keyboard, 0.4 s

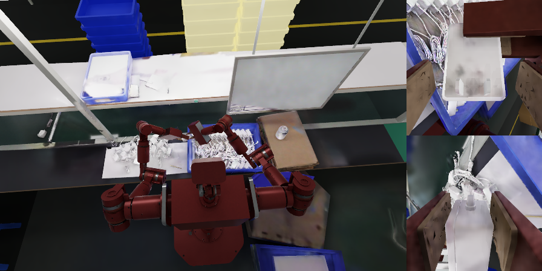R -103 1187 638, -63 74 24, 51 62 -59, 25. L -136 1175 613, 77 64 6, 63 -73 -26, 58. Camera 1401, -1 88 47, 100 1 0

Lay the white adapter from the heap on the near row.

R> x25 L> a17 r15 s2
